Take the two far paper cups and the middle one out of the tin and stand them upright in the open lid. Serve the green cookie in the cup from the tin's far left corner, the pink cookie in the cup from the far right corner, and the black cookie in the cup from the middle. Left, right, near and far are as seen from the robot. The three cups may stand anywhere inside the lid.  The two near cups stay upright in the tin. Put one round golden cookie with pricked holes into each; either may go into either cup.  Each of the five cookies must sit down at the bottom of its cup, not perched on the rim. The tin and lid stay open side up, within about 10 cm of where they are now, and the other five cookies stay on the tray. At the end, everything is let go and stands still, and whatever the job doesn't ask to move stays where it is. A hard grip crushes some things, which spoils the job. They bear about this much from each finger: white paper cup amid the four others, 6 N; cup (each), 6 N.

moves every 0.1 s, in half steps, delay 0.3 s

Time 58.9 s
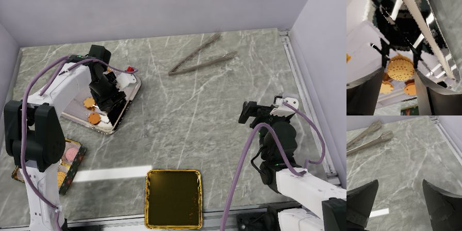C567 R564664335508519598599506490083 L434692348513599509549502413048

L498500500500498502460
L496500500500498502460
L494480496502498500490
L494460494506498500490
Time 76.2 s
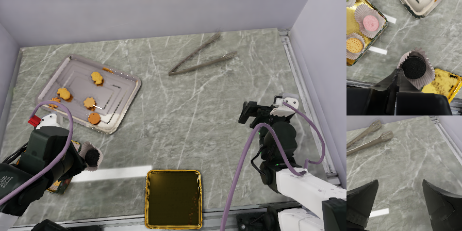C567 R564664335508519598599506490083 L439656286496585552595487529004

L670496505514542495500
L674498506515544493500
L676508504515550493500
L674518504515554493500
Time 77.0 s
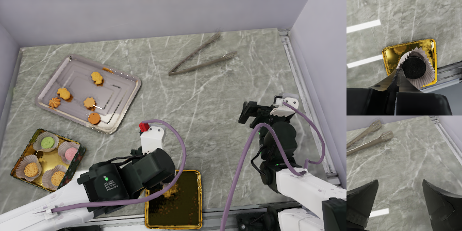C567 R564664335508519598599506490083 L493663281527583548594487470004

L534548498504528496500
L514538495502516500500
L503528492500508502500
L496526494
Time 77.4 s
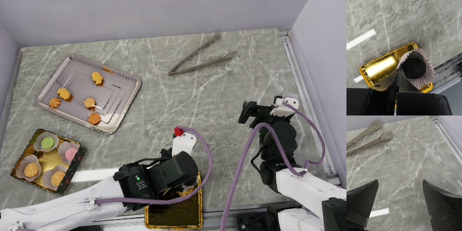C567 R564664335508519598599506490083 L503669282538580546587486453004

L493528491
L491530491498502506500
L491528491498502506500
L492520493
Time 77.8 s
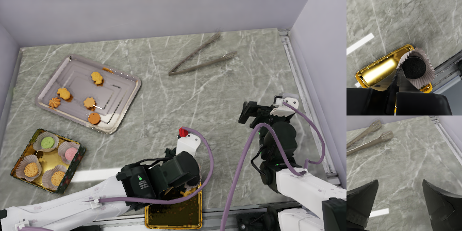C567 R564664335508519598599506490083 L504670282541579545586485450004

L496510498
L500500500
hold
hold
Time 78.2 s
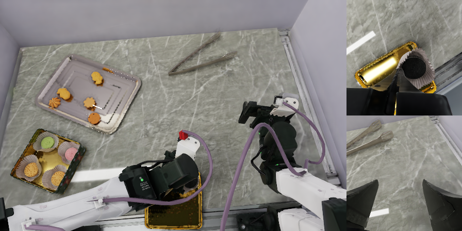C567 R564664335508519598599506490083 L503673281539581544585486450004

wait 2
L501510492498502502500
L501520486498504506500
L499536484495504510500
L497548484495504514500
L491550489493502514500
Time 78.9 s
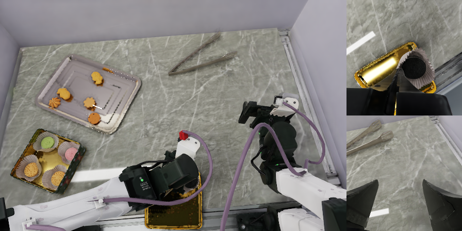C567 R564664335508519598599506490083 L503673280539581544585486449004

L490546493493500514500
L492536497495500510500
L494530500497500510500
L496522500497500508500
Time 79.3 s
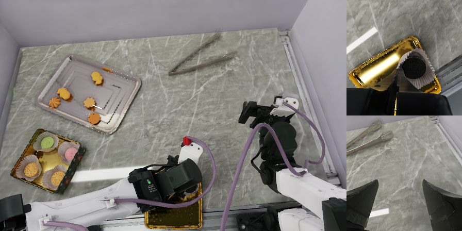C567 R564664335508519598599506490083 L503681278534585540585491448004

L496518500498500506500
L498514500
L500510502
L500508502
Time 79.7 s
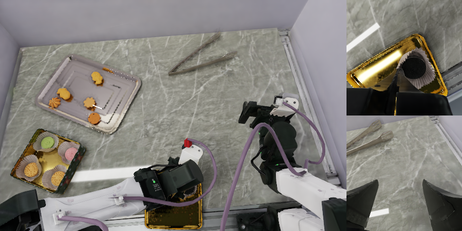C567 R564664335508519598599506490083 L502685277530587539585493448004

L498506500
L498504500
L496504500
L498504500
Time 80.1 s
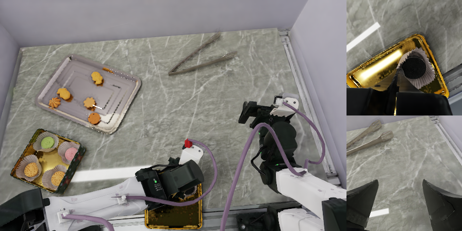C567 R564664335508519598599506490083 L502686277531587539585493448004

L498504500
L498504500
hold
hold
hold
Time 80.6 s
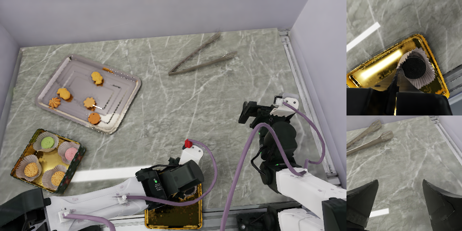C567 R564664335508519598599506490083 L502686277530587539585494448004

L498498500500500502519
L498498500500500502519
L496478500502498496514
L492458497505498490500
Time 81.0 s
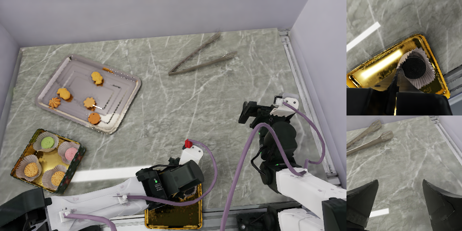C567 R564664335508519598599506490083 L502686277530587539585494448015

L486418499509496479500
L480378501514492467500
L435384518514468467500
L394414533510444471500
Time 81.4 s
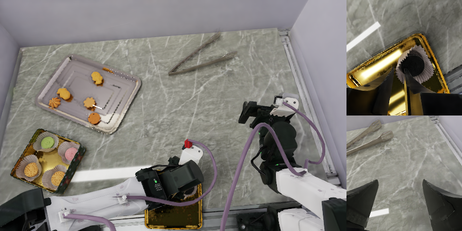C567 R564664335508519598599506490083 L501685277531587539585493448022

L347464544501422484500
L324496550495410492500
L320502548492406493500
L321498544493404491500
